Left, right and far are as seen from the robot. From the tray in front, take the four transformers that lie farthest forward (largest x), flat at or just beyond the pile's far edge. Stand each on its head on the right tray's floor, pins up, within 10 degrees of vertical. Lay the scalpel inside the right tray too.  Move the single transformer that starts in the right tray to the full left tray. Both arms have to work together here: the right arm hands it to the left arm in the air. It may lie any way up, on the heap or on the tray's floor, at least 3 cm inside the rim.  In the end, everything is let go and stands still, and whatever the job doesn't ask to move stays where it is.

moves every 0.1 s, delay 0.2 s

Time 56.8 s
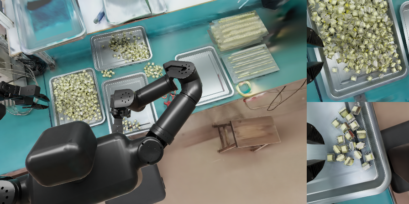C574 R457753306500600501400500500027e536658321 L359726315526597501503500400026e315662234

R500504501
R501502500
hold
hold
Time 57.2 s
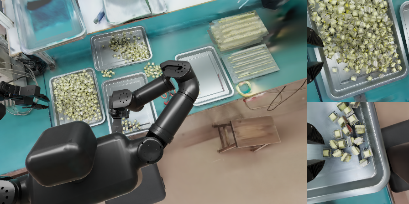C574 R456755305500600501400500498027e533659323 L359726315526597501503500400026e315662234

R499503500500502500486
R499505500500502500486
R499504499500501500489
R500504500
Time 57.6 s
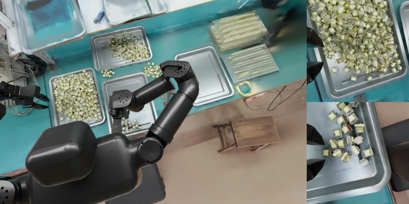C574 R455755306500600501400500499024e533659323 L359726315526597501503500400026e315662234

R500504500
R500503501
R500503501
R500503501
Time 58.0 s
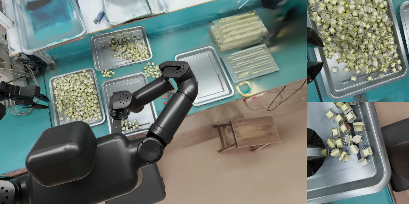C574 R455757305500600501400500500014e532660323 L359726315526597501503500400026e315662234

R500503500
R500502500
R500500500
hold
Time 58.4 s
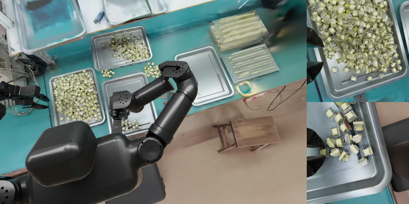C574 R455758305500600501400500500014e532661323 L359726315526597501503500400026e315662234

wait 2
R500501500
hold
R500501500499500500486
R500501500499500500486
R500501500500500500489
R500501500500500500489
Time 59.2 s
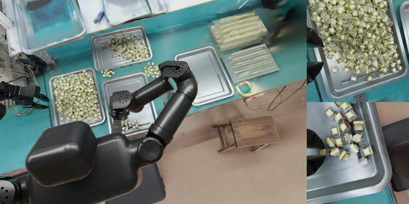C574 R455758305499600501400500500011e532661323 L359726315526597501503500400026e315662234

R500500500500500500489
R500499500
R498498501500498500490
R496498502500496500490
R493498503500488500490
R491498504500480500490
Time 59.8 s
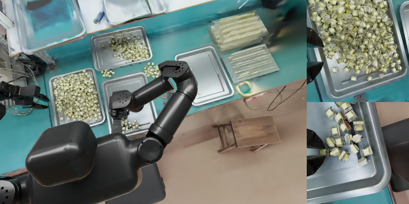C574 R455758305500600500400500498011e531660324 L359726315526597501503500400026e315662234

R492498506501475500490
R493498507502472500490
R493498506501471500490
R493499505501471500490
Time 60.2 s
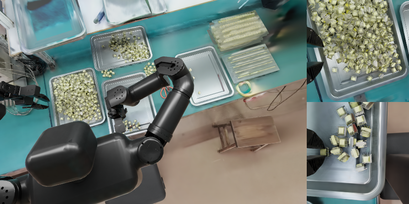C574 R452757305500600499406500467011e526657326 L359726315526597501503500400026e315662234

R493499506501471500490
R493498505501471500490e472483506
R493498506502474501490e474485504
R495499505501477500490
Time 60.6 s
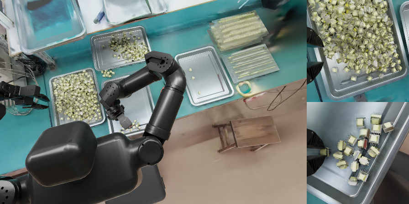C574 R449758305500600499429499429011e517653329 L359726315526597501503500400026e315662234

R497500503501487499490
R497500504501495500490
R498500503501498501518
R498500503501499501518
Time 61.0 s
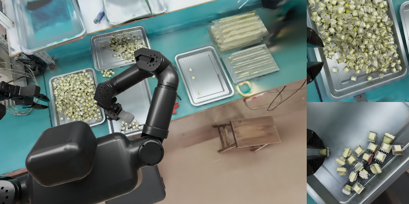C574 R448758306500600499450499413011e509649330 L359726315526597501503500400026e315662234

R499499502502500503515
R501498500503500504507
R504496497506500511500
R505496496510500518500
